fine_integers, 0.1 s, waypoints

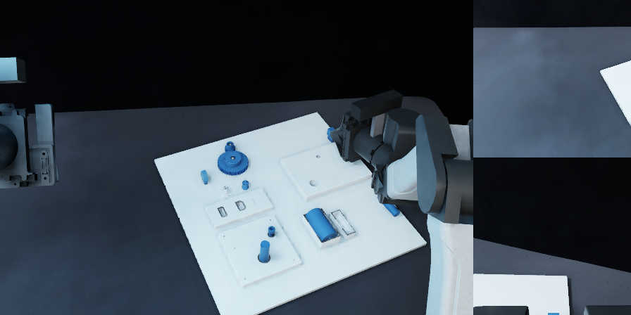R 574 -282 31, 93 33 -17, 34 -94 0, 9. L 338 243 220, 72 -3 -69, -3 -100 0, 74. Camera -119 3 709, 69 -8 -72, -10 -99 1
57449,-28232,3129,-22171,-3866,-18629,879,33845,24275,22049,28715,-429,12326,7400

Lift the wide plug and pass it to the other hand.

57081,-27870,7146,-22174,-3919,-18619,0,33828,24299,21983,28742,-435,12299,7400
